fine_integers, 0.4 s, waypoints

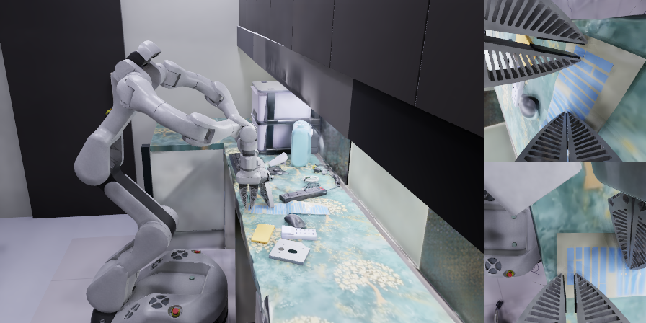R 448 -58 23, 1 0 -100, 100 6 1, 14. L 544 -23 15, 40 -68 -62, -32 53 -79, 0. Camera 618 -1758 854, -11 93 -34, 99 12 0
44794,-5807,2336,21550,22810,125,1398,54442,-2272,1509,-7001,25372,-12390,0

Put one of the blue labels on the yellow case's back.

45128,-5825,2392,21700,22713,79,1520,54463,-2299,1507,-6997,25367,-12396,0
